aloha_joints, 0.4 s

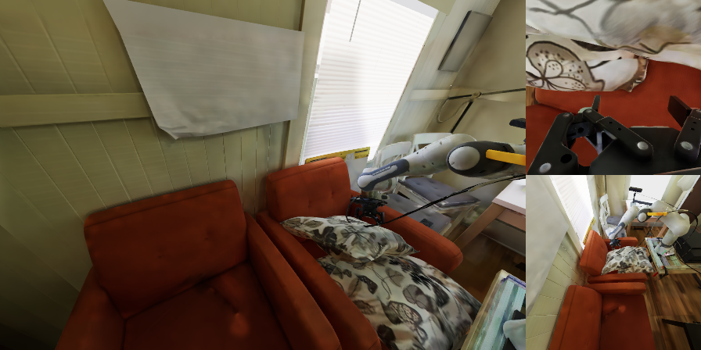R joints -29 70 5 -75 -3 115 64, 510 -225 -191, -43 25 -87, 91 11 -41, 87. Camera 256 663 548, 73 -45 -52, -50 -86 3
[-0.499, 1.222, 0.084, -1.305, -0.048, 2.007, 1.110, 0.99]

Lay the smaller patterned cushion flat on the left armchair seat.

[-0.488, 1.313, 0.089, -1.199, -0.039, 1.971, 1.130, 1.00]
